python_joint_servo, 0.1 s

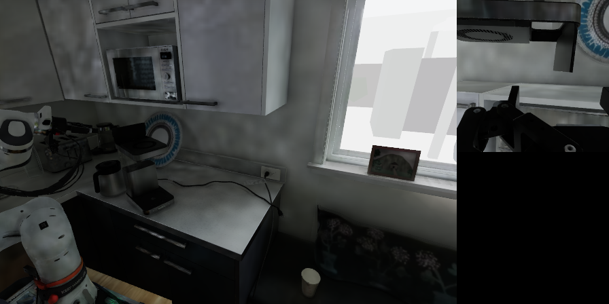R joints -25 -79 58 -146 9 143 50, 405 232 618, 87 -39 -30, 41 91 0, 87. Camera -299 -721 885, 86 35 -37, 37 -93 -2
arm.servo_j([-0.431, -1.382, 1.006, -2.555, 0.159, 2.501, 0.869])
arm.gripper.move(0.087)

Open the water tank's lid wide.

arm.servo_j([-0.429, -1.381, 1.005, -2.561, 0.163, 2.506, 0.867])
arm.gripper.move(0.088)
